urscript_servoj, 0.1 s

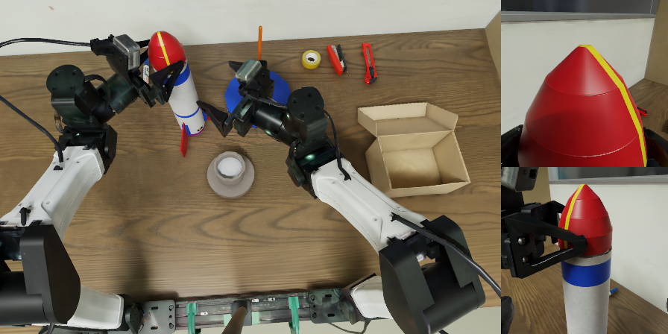R joints 24 91 54 39 -30 -1, 410 13 309, 60 80 1, 80 -60 1, 97. L joints -2 98 63 37 47 -2, 481 113 316, 66 -75 1, -75 -66 0, 68. Camera 54 -25 835, 34 -2 -94, -7 -100 0
servoj([0.4120, 1.5831, 0.9377, 0.6745, -0.5164, -0.0224]) # right
rq_move(1) # right
servoj([-0.0421, 1.7039, 1.1061, 0.6428, 0.8197, -0.0344]) # left
rq_move(78) # left

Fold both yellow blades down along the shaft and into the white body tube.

servoj([0.4120, 1.5831, 0.9377, 0.6745, -0.5164, -0.0209]) # right
rq_move(0) # right
rq_move(184) # left
